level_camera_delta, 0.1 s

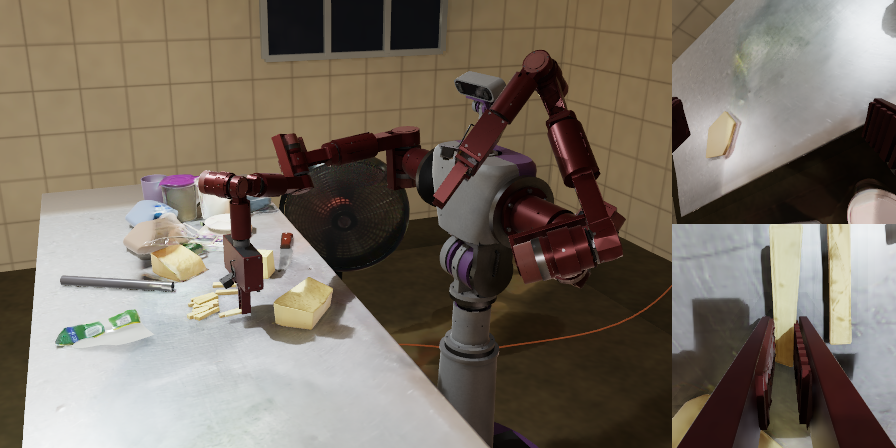R -216 762 1516, 0 100 0, -42 0 91, 9. L 191 395 1223, -58 76 -28, 12 42 90, 92. Base. Camera 789, 0 34 94, 100 0 0

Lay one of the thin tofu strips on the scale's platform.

R500491500500500500499 L500500500500500500500 B500500500
